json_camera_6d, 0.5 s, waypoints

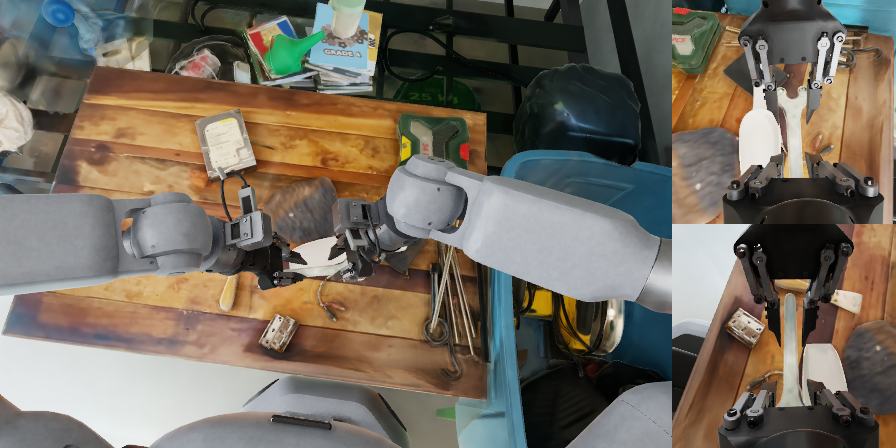R -5 77 843, -40 37 84, -14 -93 34, 35. L -56 81 835, 50 24 83, 12 93 -34, 25. Camera 946, 0 -34 -94
{"right": {"position": [-0.005, 0.077, 0.843], "rotation": [-0.904, -0.025, -0.426, -0.136, -0.929, 0.344], "gripper": 0.035}, "left": {"position": [-0.056, 0.081, 0.835], "rotation": [0.857, -0.275, -0.436, 0.125, 0.931, -0.342], "gripper": 0.025}}

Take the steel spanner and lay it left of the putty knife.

{"right": {"position": [-0.005, 0.076, 0.841], "rotation": [-0.904, -0.024, -0.427, -0.137, -0.929, 0.343], "gripper": 0.058}, "left": {"position": [-0.055, 0.081, 0.835], "rotation": [0.859, -0.272, -0.433, 0.128, 0.934, -0.333], "gripper": 0.000}}
